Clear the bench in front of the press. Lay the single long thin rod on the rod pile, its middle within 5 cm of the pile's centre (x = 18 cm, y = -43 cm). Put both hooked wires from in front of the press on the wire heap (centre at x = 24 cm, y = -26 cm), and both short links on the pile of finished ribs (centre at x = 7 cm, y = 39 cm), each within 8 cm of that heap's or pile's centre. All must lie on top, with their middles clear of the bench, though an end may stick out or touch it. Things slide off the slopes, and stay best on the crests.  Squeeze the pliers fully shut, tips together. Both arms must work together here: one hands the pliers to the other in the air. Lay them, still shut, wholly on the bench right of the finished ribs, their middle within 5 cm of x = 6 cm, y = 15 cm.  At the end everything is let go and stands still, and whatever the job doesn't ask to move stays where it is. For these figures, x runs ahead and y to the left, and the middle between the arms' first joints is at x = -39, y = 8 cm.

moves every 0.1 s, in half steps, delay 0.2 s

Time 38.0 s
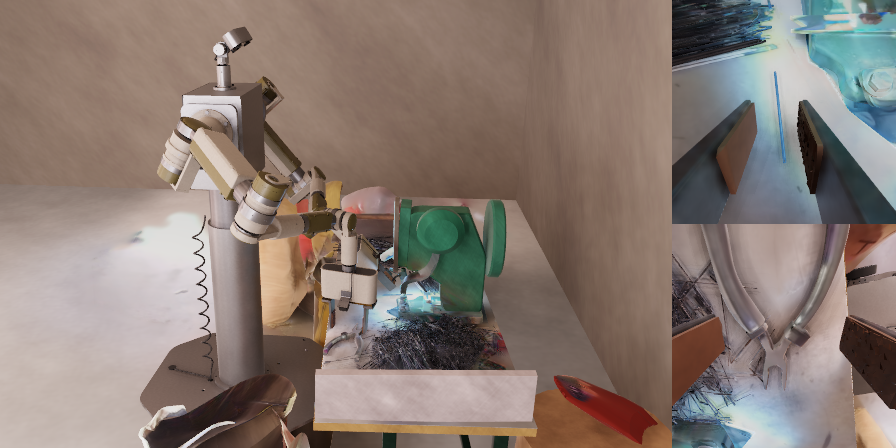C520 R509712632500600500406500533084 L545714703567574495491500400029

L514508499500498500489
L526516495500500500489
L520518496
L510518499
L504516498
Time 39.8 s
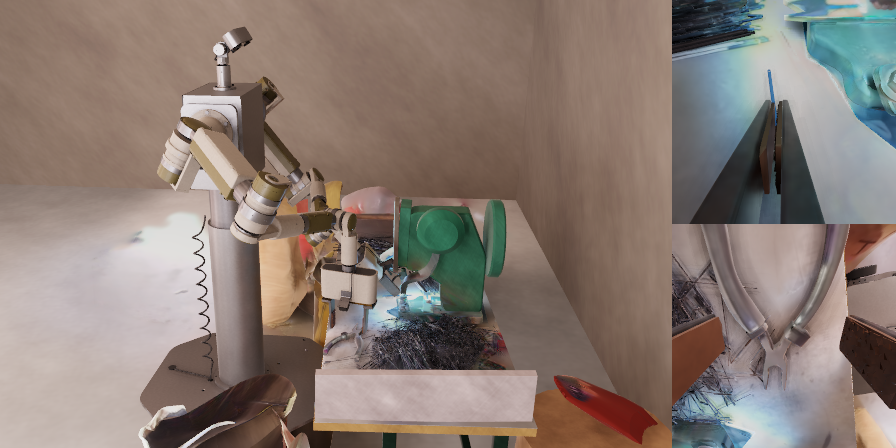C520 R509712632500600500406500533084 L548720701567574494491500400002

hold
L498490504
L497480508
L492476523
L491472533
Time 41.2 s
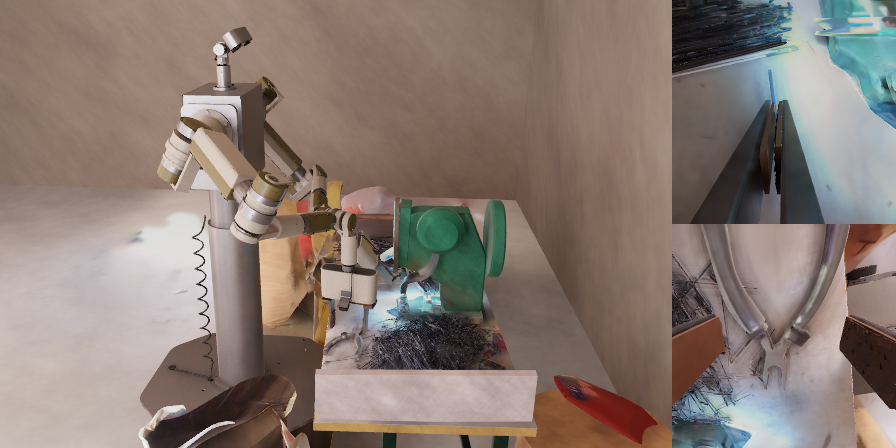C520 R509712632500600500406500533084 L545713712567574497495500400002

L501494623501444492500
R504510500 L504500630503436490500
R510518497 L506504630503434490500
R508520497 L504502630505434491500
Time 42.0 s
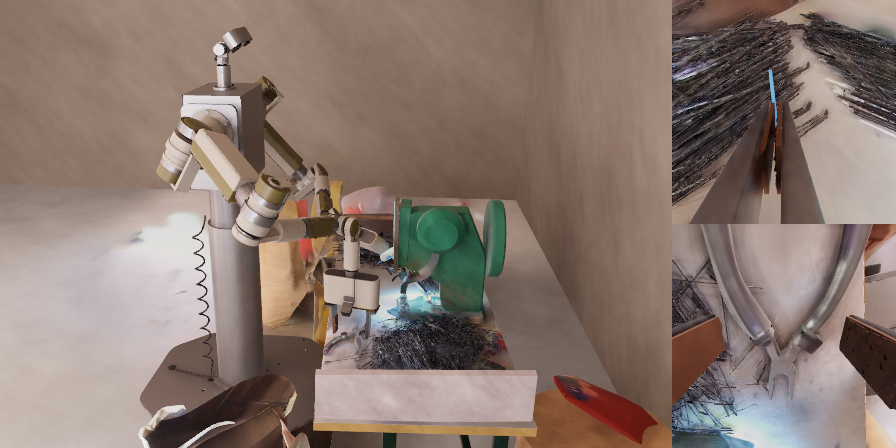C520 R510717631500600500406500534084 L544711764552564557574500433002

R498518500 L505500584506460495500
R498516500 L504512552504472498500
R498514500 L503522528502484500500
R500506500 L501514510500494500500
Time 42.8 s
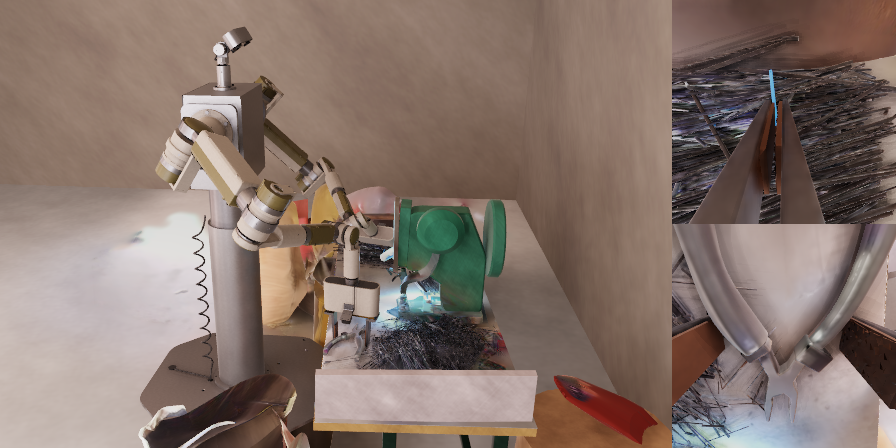C520 R510722631500600500406500534084 L545714784531560574592500461002

R500500500500500500460 L500498500500500500516
R500500500500500500460 L501490492500514500505
R500500500500500500460 L504480483498528500500
R500500500500500500460 L503488474496546502500
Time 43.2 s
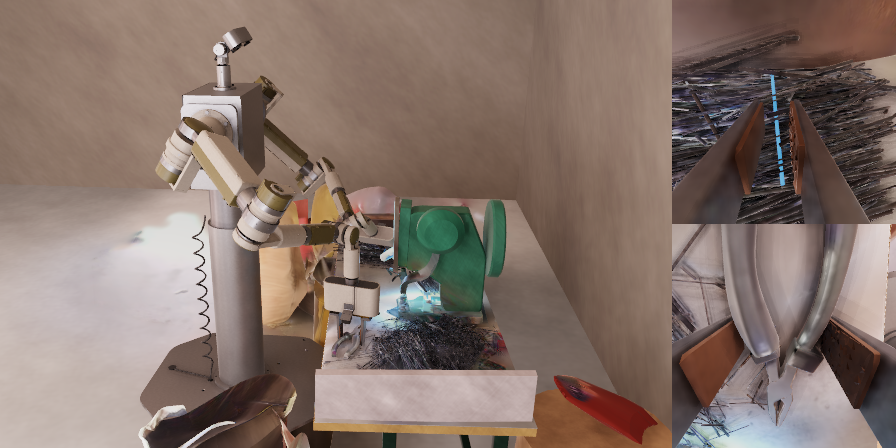C520 R510722631500600500406500534055 L545712782534561572590500457017

R500500500500500500460 L505494467496560502500
L495498468494562505533
L495500472497564506533
R500490500 L493498477497564506512
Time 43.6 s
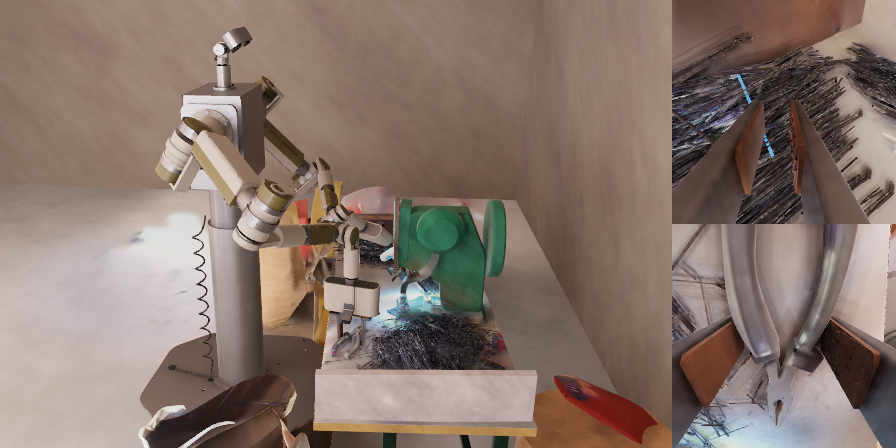C520 R510722631500600500406500534055 L546710775559564550565499424038

R500480500 L491496477497564506500
R502468502 L492494479499564506500
R502458504 L490492477499564506500
R503460506 L489492473503562506500
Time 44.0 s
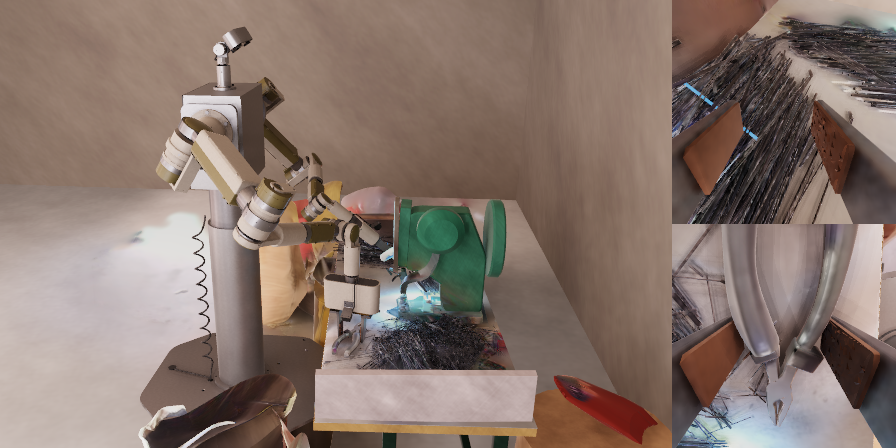C520 R511718632500600500406500533055 L545710767572568514520499402050

R503464508 L490490467503564506500
R503482506 L490490465500552504500
R502494502 L493490471502538502500
L496496484502520502500
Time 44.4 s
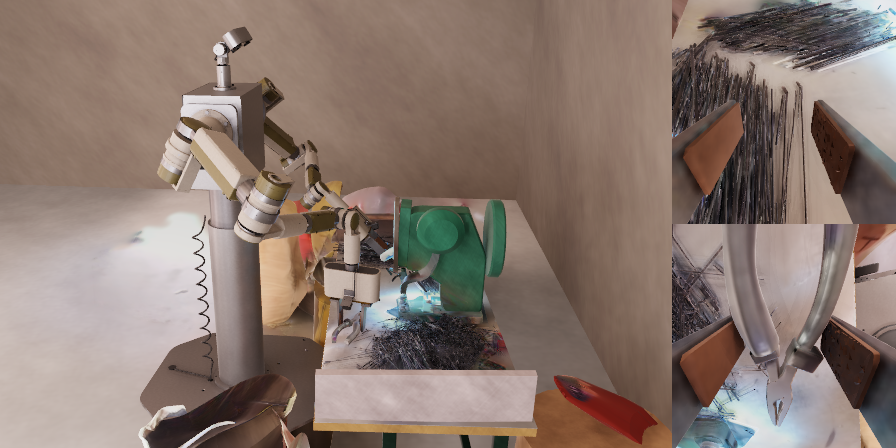C520 R511712633501600500406500533055 L542708759568571482474500403050

hold
hold
hold
hold
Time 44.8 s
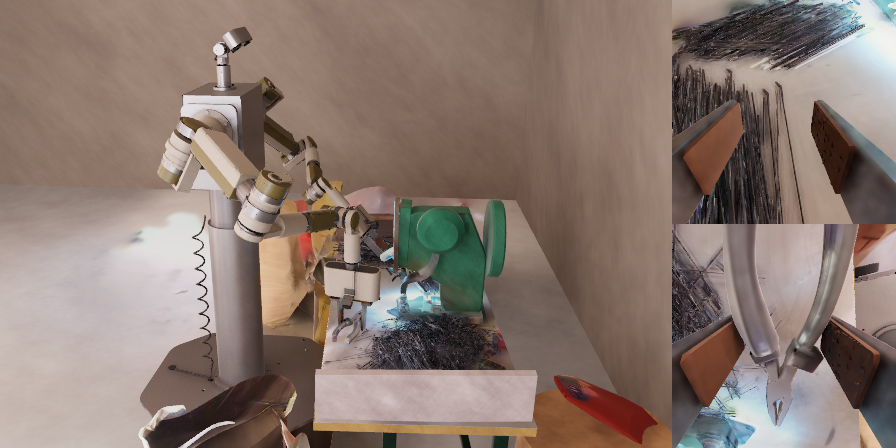C520 R511711633501600500406501533055 L541707756566571476465500406050

R501494530 L497490490500514500500
R502490560500496500490 L496480482500528500500
R494492599500490500490 L489486473500546502500
R487494626500488500490 L481496458500560502500
R480498635502484500490 L473492457502562502500
R477500639502480500490 L465486457502564502500
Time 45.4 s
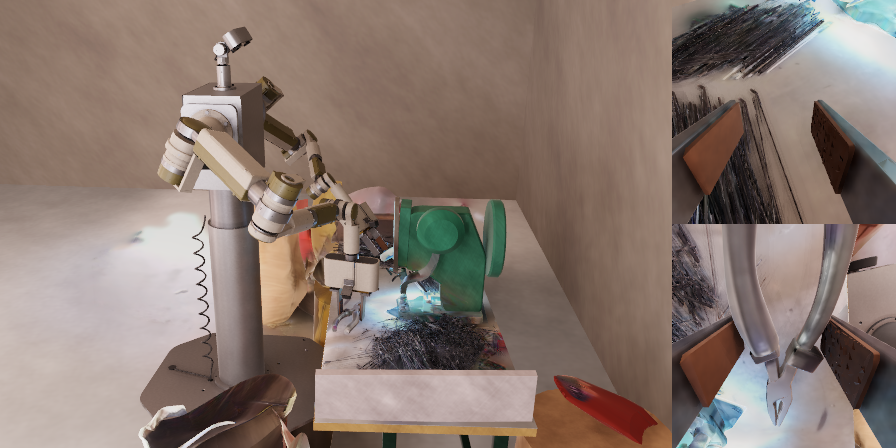C520 R509709652500600500404500529055 L538705748553572455435500424050

R479500639500480500490 L464478462502560502500
R485498640502480500490 L462474468502554502500
R501494639502482500490 L458472464500552502500
R517490637500484500490 L458470464502554502500
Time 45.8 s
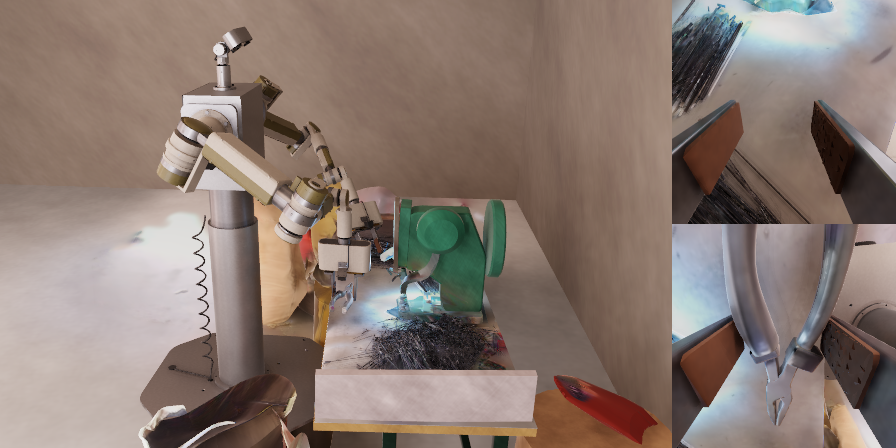C520 R506709680500600500401500516055 L529701740526574438408500462050

R535486621500488500490 L462476462502550502500
R547486602500492500490 L467480459500546500500
R540490572 L476492464500534500500
R526494554 L486500467500524502500
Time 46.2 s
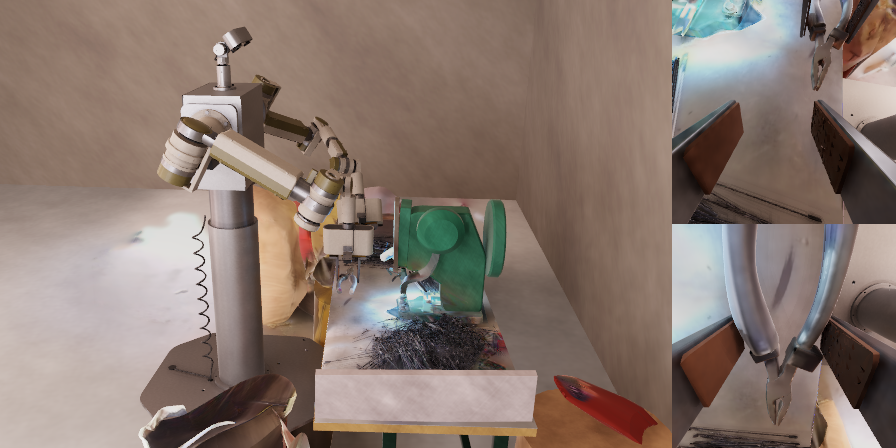C520 R513708704500600499400500507055 L520697733500575434400500500050

R509496529 L494502481500512500500
R503498508 L499500492
hold
hold
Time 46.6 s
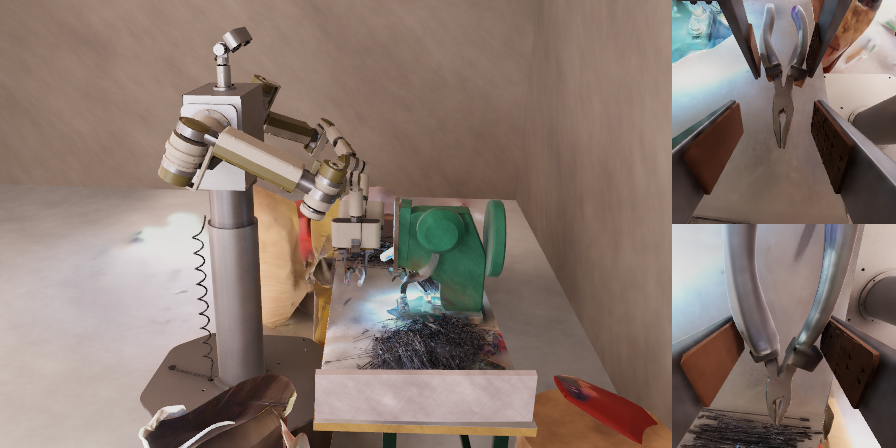C520 R516707711500600500400501507055 L519697729494575435400500510050

hold
L495508488500500500494
L489516475500500500494
L489520475
L490522481
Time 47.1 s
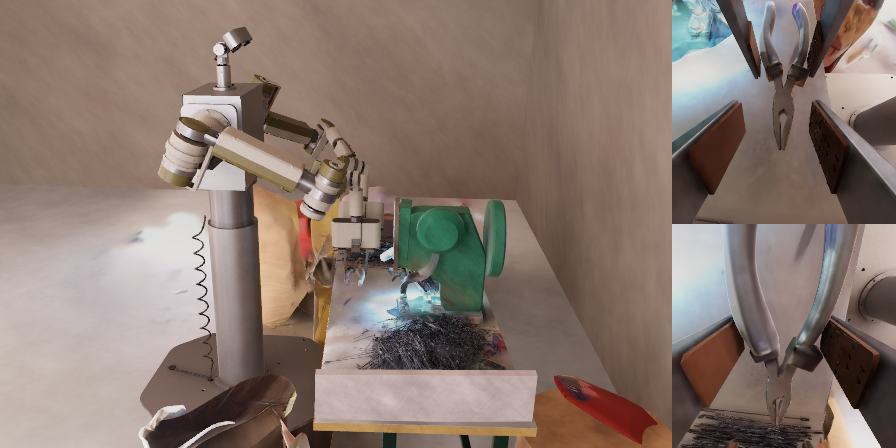C520 R516707711501600500400501507055 L518699726494575435400500510046

L493522489
L495520492
L498516496
L500512498
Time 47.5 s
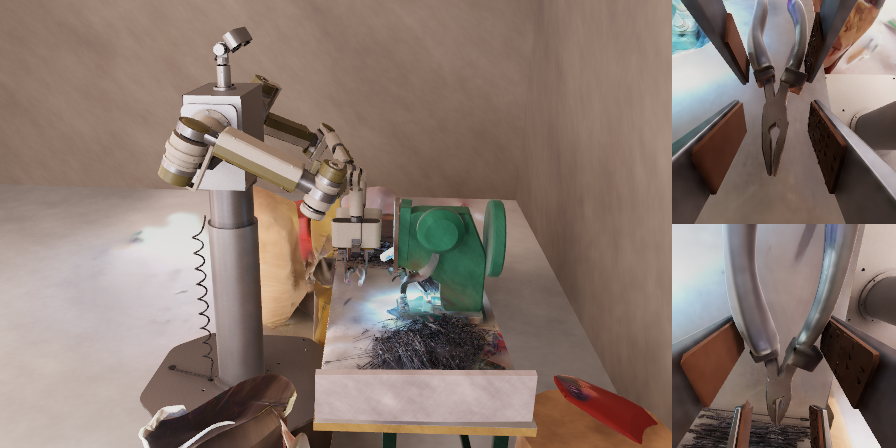C520 R516707711501600500400501506055 L517703724494575435400500510045

L500508500500500500460
L500502500500500500460
L500500500500500500477
L498500500500500500480
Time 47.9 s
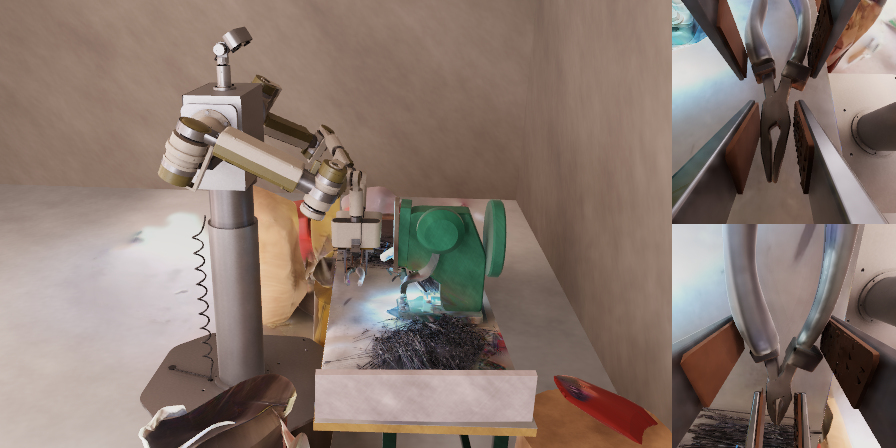C520 R516707711500600500400500506055 L517705724494575435400500509022

L500500500500500500480
L500500500500500500479
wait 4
R500500500500500500524
R500500500500500500524
R500500500500498500516
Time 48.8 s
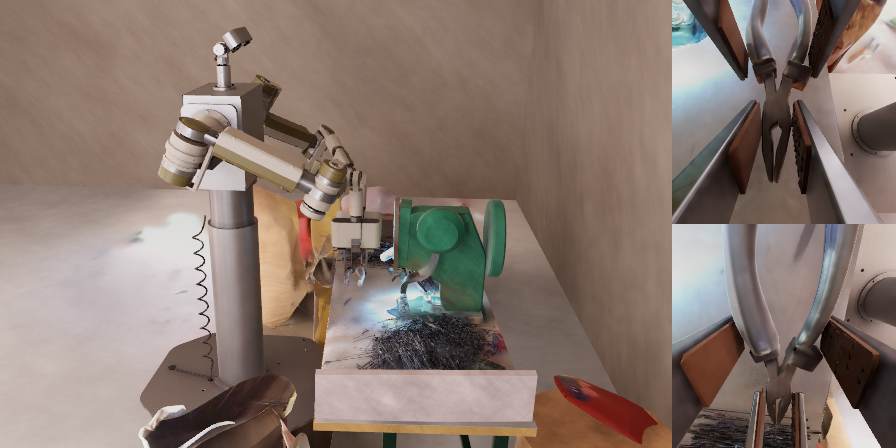C520 R516707711500600500400500507062 L517705724494576435400500509022

hold
hold
hold
R500482498
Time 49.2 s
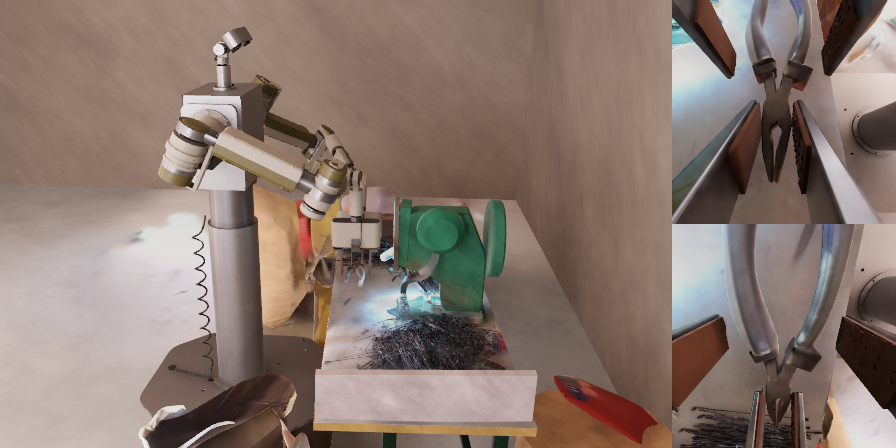C520 R516707711500600500400500506078 L517705724494576435400500509022

R498464496
R491452471
R484448445
R480466424 L509502509
R476484410 L518502520
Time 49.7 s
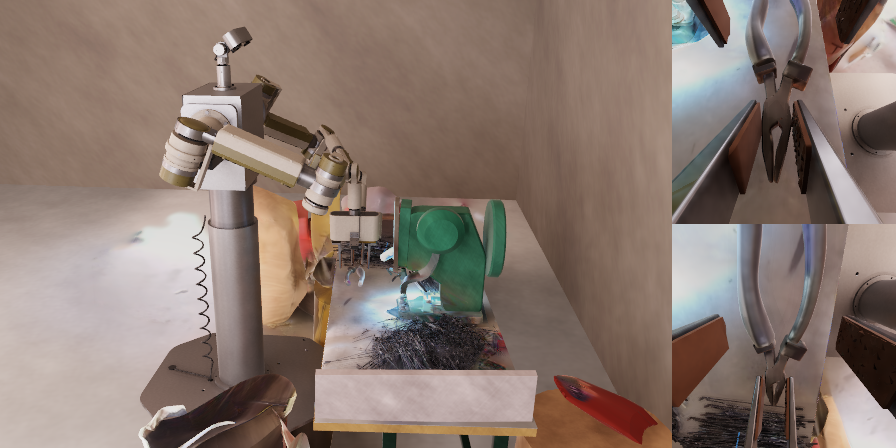C520 R513698706500600500400500506078 L517705724494576435400500509022

R472494408 L531508531
R477500412 L542514538
R480500424 L548522539
R481502436 L548528537
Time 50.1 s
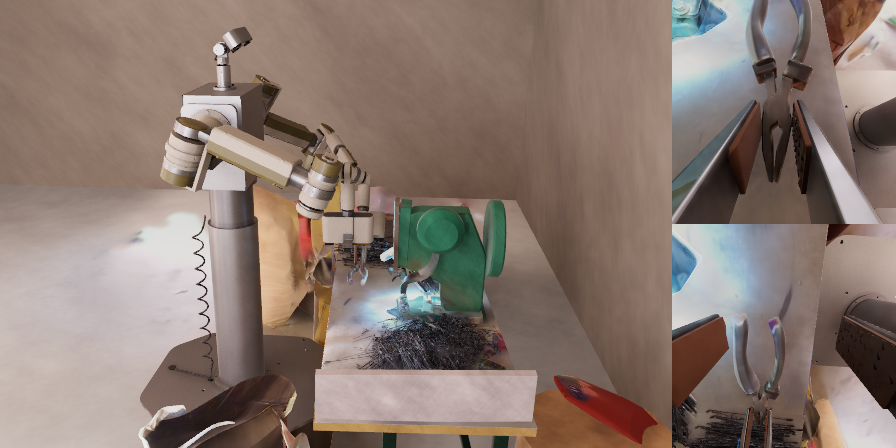C520 R508695687501600500400501506078 L522707729494575435400500510022

R487502453 L542532532
R490502465 L535534526
R494500481 L524532518
R497500494 L515532510
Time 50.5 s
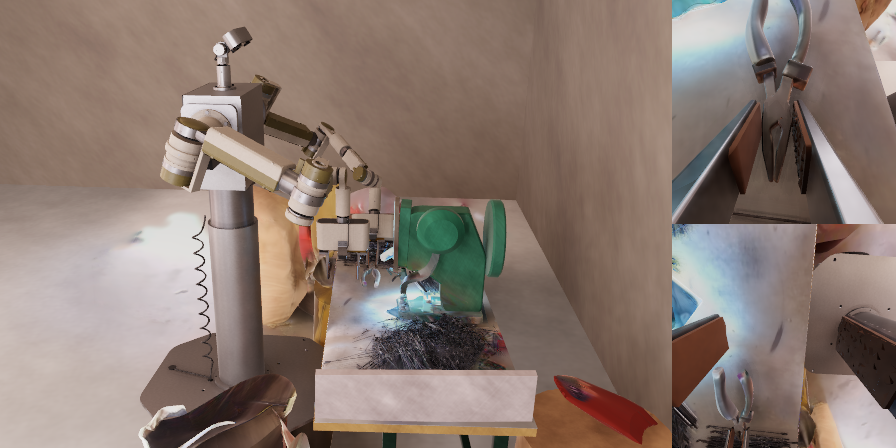C520 R505695677500600500400500506078 L532713737494576435400501509022

L508524503
L502518502
L500508500
hold
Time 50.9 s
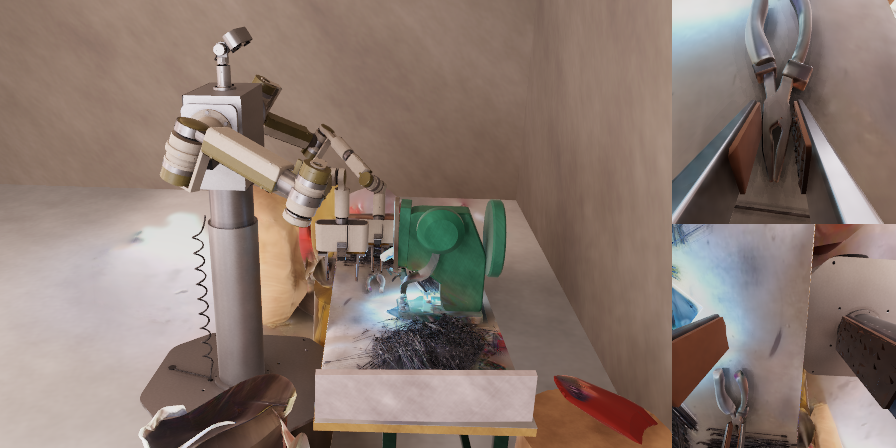C520 R505695676500600500400500506078 L534719738494576435400501509022

hold
hold
L500500500500502500523
L500500500500502500524
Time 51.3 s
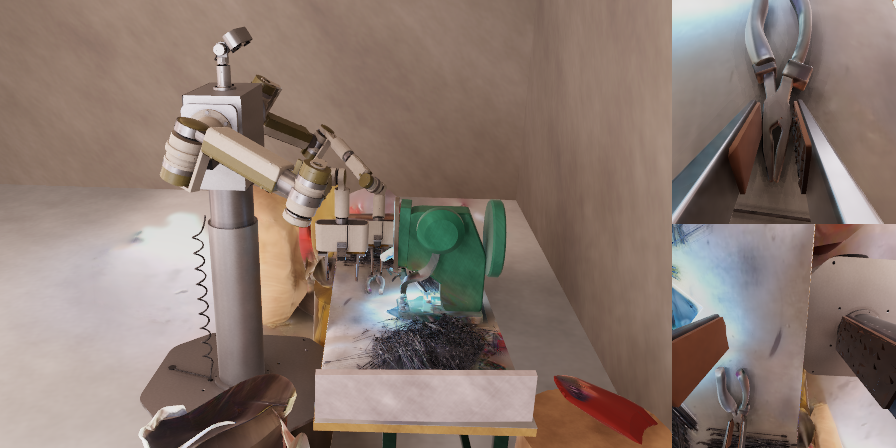C520 R505695676500600500400500506078 L534719738494576435400500509022

L502500500500500500513
hold
hold
hold
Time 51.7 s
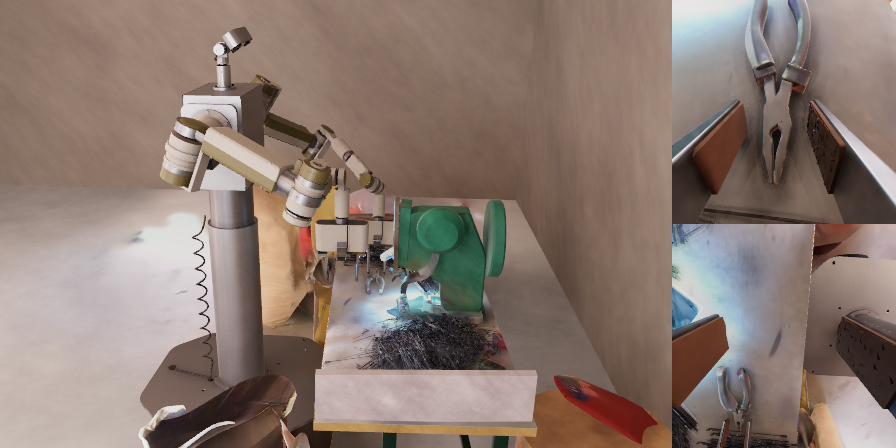C520 R505695676500600500400500506078 L534719738494576435401500510044

L500482502502498500500
L502464502504496500500
L507444511506496499500
L515430525510496499500
L526428537510494499500
L531436543508494497500
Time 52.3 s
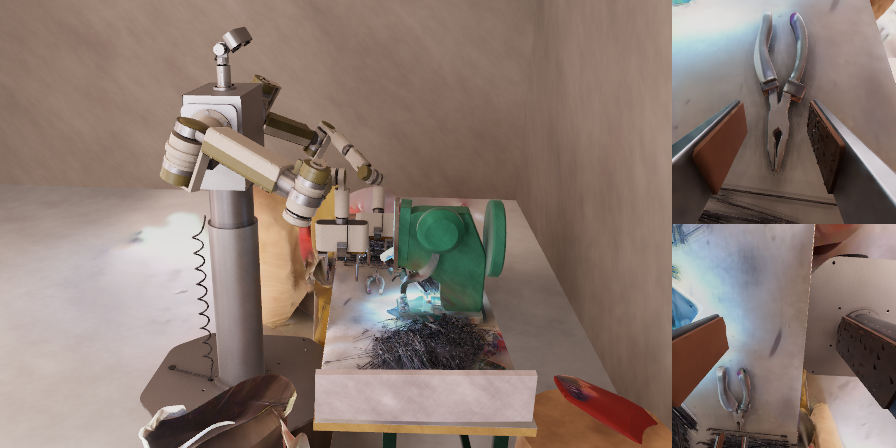C520 R505695676500600500400500506078 L535708740495579438400499507044

L531450543508494497500
L528466539506494499500
L523478530
L519484524504498500500
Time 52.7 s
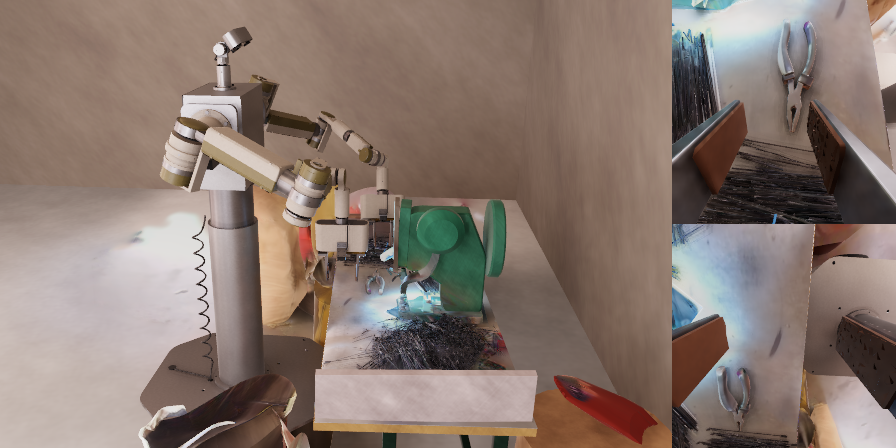C520 R505695676500600500400500506078 L541697749499582443400500502044

L509492513
L502496504
hold
hold
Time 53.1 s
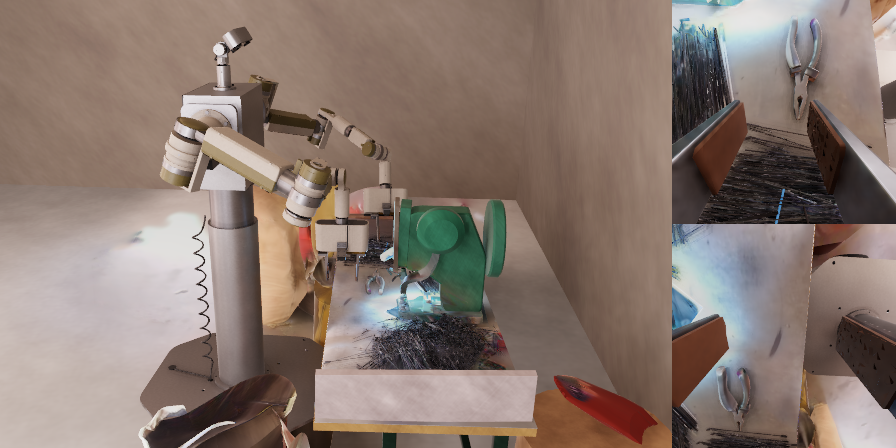C520 R505695676500600500400500506078 L542695752499583444400500502044

hold
hold
hold
hold
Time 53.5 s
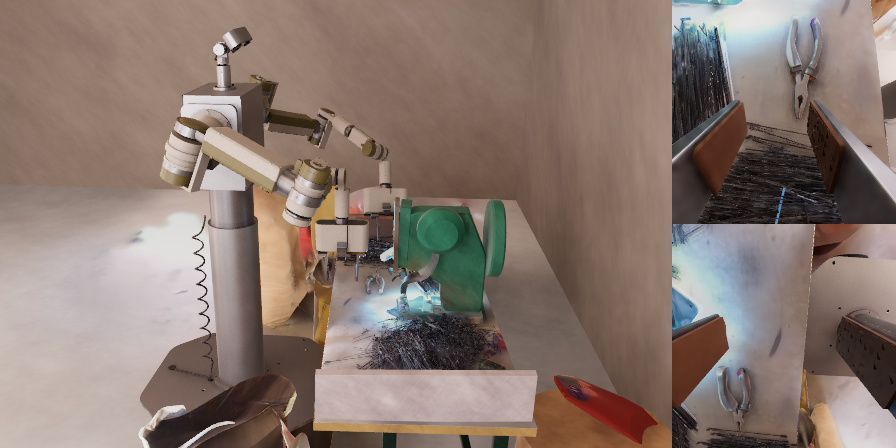C520 R505695676500600500400500506078 L542695752499583444400500502044

hold
hold
hold
hold
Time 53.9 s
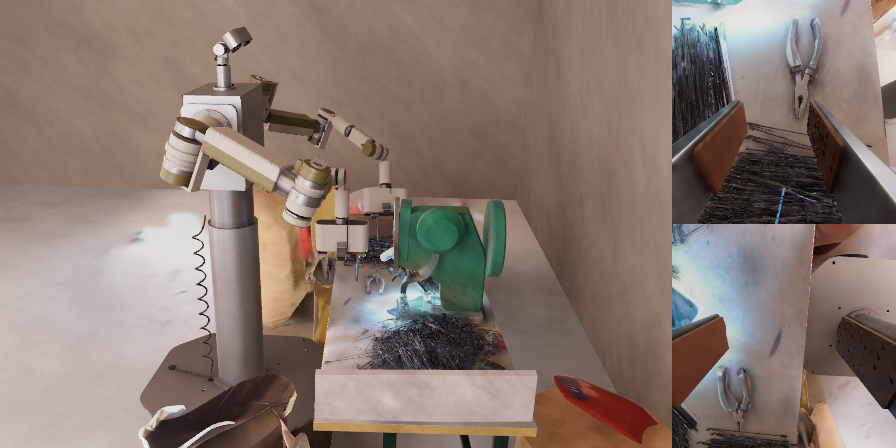C520 R505695676500600500400500506078 L542695752499583444400500502044

hold
hold
hold
hold
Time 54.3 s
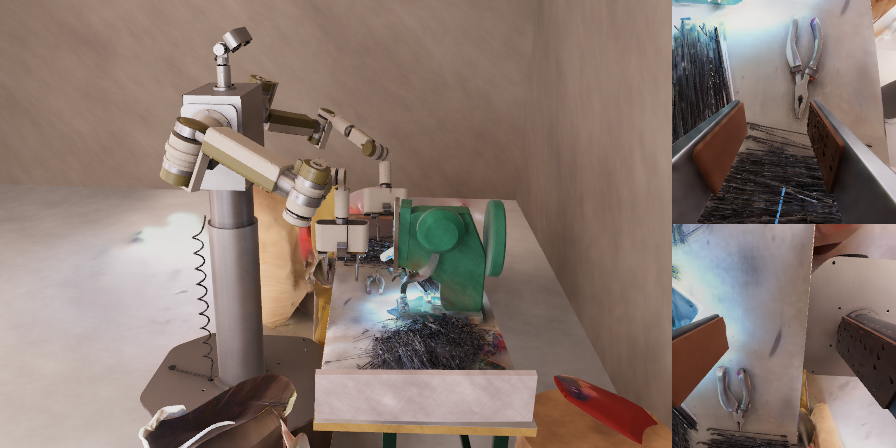C520 R505695676500600500400500506078 L542695752499583444400500502044

done
